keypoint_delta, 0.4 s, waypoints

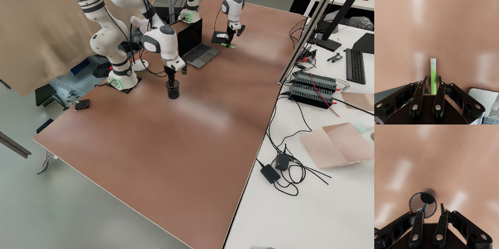R -103 754 812, -1 100 1, 2 1 -100, 40. L 350 863 1429, 0 100 0, -50 0 -87, 33. Camera 878, -1 83 56, 100 2 0

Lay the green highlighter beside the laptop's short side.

R495525496501500495500499504 L500510499503501503498501495
